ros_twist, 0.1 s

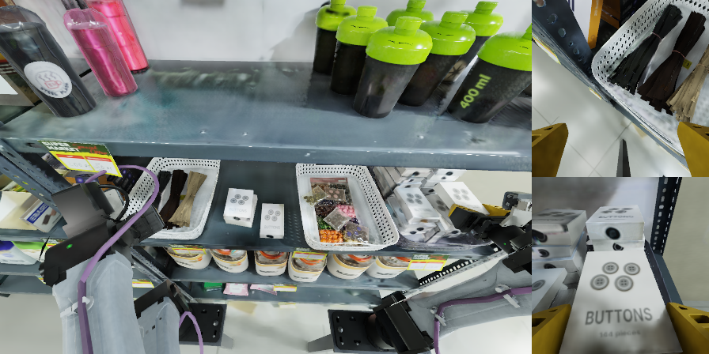R 272 -523 123, 97 7 -24, 6 -100 -4, 78. L 163 366 136, 51 43 -75, 64 -77 0, 93. Camera -57 27 584, 67 2 -74, 4 -100 0

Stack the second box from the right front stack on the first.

right_twist: {linear: {x: 0.005, y: -0.002, z: -0.003}, angular: {x: 0.01, y: -0.03, z: -0.01}}
right_gripper: {position: 0.037}
left_twist: {linear: {x: 0.000, y: 0.000, z: 0.000}, angular: {x: 0.00, y: 0.00, z: 0.00}}
left_gripper: {position: 0.093}
